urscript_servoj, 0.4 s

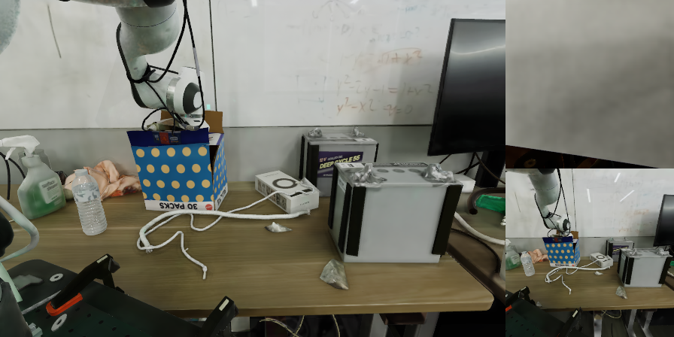R joints 21 57 6 -76 8 132 87, 646 342 101, -9 16 -98, 93 36 -3, 13. Camera -3 -250 425, 84 42 -34, 44 -90 -1
servoj([0.3632, 0.9969, 0.0981, -1.3252, 0.1326, 2.3046, 1.5205])
rq_move(216)

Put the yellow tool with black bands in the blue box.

servoj([0.3535, 1.0144, 0.1126, -1.3347, 0.1457, 2.3562, 1.5021])
rq_move(178)
